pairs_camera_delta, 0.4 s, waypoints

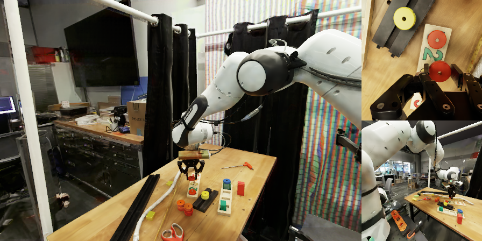R 56 292 896, 5 98 21, -100 4 2, 36. Camera 561, -5 -97 -22

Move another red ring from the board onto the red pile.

position x=-16 y=+20 z=-120 rotation rx=+0.4 ry=-3.2 rz=-0.5 grip=-16
